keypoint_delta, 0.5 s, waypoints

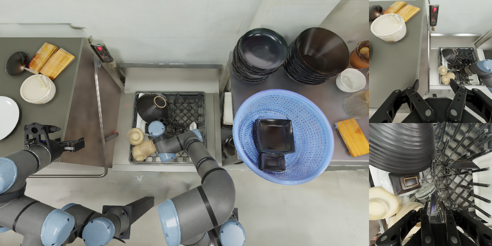R -156 1143 233, -5 100 3, 98 6 -16, 39. L -444 709 146, -1 88 47, 100 1 1, 88. Camera 1268, -1 96 29, 100 1 0

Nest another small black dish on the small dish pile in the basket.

R510535502499497492476501501
